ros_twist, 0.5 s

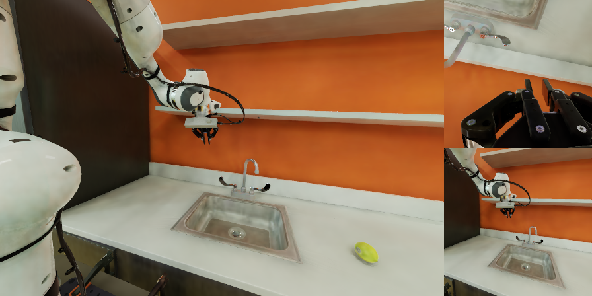R 641 -69 447, 53 4 -85, -19 98 -7, 21. Camera -94 -348 539, 95 25 -15, 27 -96 5

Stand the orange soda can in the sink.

twist: {linear: {x: -0.019, y: 0.094, z: 0.249}, angular: {x: 0.10, y: 0.00, z: -0.08}}
gripper: {position: 0.081}
